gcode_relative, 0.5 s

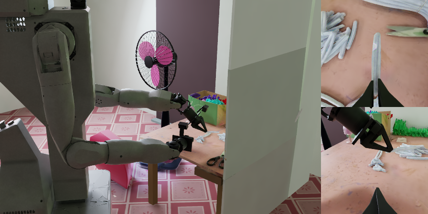R 586 24 89, 52 84 -14, 85 -53 -1, 0. L 704 148 75, 64 -37 -68, -49 -87 2, 6. Base. Camera 230 -1640 879, 12 93 -34, 99 -13 0

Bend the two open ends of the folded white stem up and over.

T1 G91 G1 X21.7 Y35.3 Z-3.4 A2.1 B-2.2 C7.2 S0.0
T2 G91 G1 X-43.6 Y16.6 Z6.4 A-0.1 B-0.7 C-9.3 S0.0
